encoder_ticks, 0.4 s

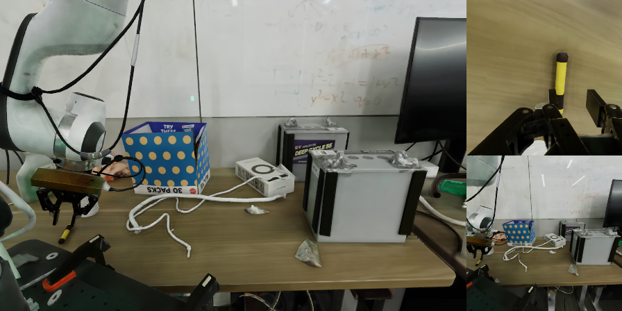R joints 10 45 31 -134 -10 173 -2, 291 405 45, -22 28 -93, -66 66 36, 37. Camera -3 -250 425, 84 42 -34, 44 -90 -1
2160,2564,2403,528,1938,4015,2023,37

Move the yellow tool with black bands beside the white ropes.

2114,2591,2430,518,1906,4077,1965,37
